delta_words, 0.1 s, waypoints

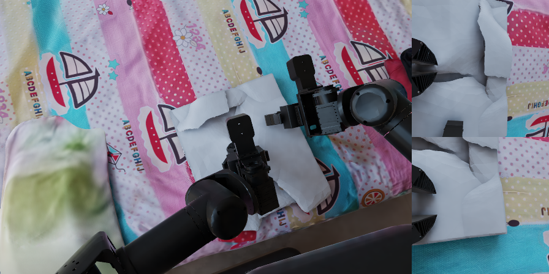R 181 892 340, -31 91 26, 92 21 33, 30. L 80 865 251, -8 82 56, 96 -8 26, 9. Camera 929, 0 95 31, 100 0 0

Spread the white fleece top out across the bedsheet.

R right 1 away 1 tipnear 1 tipright 1 L left 3 up 6 tipaway 0 close 9
